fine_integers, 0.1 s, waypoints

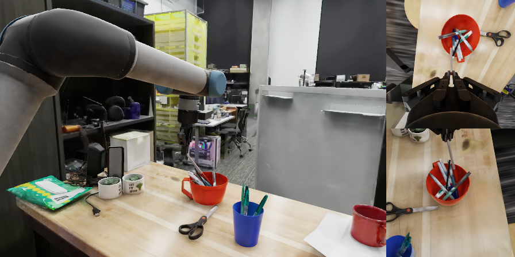R 711 118 168, -3 6 -100, -97 -26 1, 7. Camera -40 -407 426, 82 54 -19, 55 -84 2
71090,11793,16765,-24627,18967,1004,714

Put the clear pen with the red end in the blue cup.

69969,9858,24765,-23611,18485,2543,22
